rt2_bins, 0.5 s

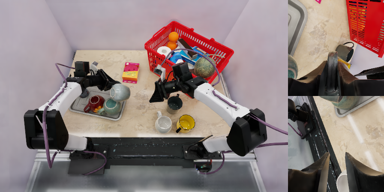R 234 -33 203, 3 87 -49, 72 -36 -59, 30. L 340 170 176, 50 -62 -60, 29 -53 79, 18. Camera -108 11 855, 48 0 -88, 0 -100 0

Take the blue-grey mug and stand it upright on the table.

0 133 142 139 158 166 120 166 97 117 156 88 108 123 255
